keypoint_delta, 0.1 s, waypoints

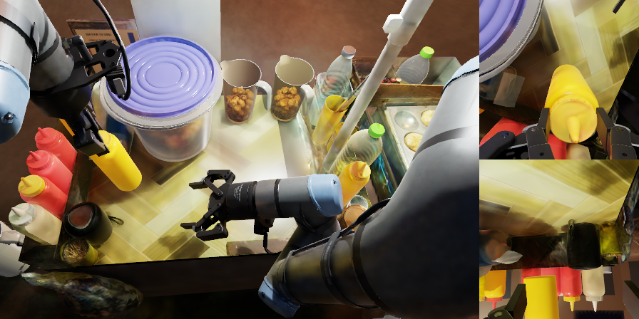R -85 625 244, -89 45 9, -10 0 -99, 88. L -232 464 304, 4 100 4, 43 2 -90, 46. Camera 766, 4 86 50, 100 -5 0

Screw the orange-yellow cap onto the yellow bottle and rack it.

R500500500500499500500500500 L472467523499497543520501461
